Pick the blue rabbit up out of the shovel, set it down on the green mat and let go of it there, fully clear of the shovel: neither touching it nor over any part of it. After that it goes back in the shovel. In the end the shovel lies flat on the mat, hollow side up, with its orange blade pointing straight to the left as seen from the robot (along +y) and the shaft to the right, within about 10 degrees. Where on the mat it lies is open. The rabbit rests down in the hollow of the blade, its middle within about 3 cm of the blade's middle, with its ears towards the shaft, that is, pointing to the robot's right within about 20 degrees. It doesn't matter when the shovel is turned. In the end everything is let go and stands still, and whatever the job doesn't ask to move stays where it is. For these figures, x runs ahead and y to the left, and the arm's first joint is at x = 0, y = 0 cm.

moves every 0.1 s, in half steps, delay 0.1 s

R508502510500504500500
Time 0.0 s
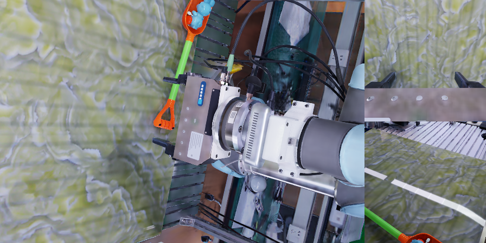C646 R623606194502600498467499406107

R533508535500518500500
R569514571500540500500
R606522601502560501500
R639530619502576501500
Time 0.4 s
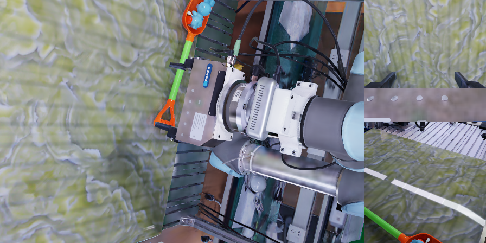C646 R631608202502600498452499412107

R669540621502588501500
R693548612502598501500
R704556593502602501500
R706560570502604501500
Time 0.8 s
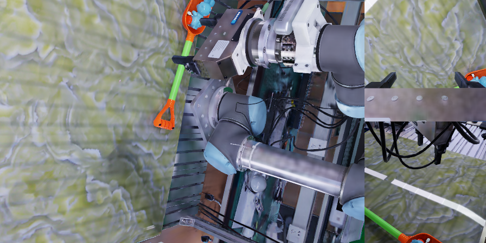C646 R662616223501600498412500452107

R699562545503600499500
R685562523503594499500
R661560508503586499500
R631554496502572501500
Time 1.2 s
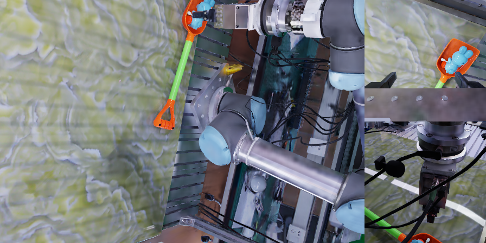C646 R698628231500600499401501513107

R595542490502556501500
R557524491502534501500
R523510497502516501500
R506502501
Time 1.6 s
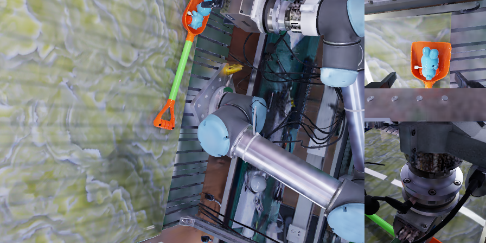C646 R714635229500600500410500544107

hold
hold
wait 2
R505508504500500500472
R512518508500498500472
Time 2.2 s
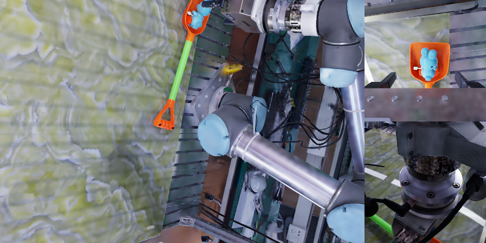C646 R715635229500600500410500544101

R516524509500498500484
R513526506500500500491
R507528503500500500493
R504530502498500499490
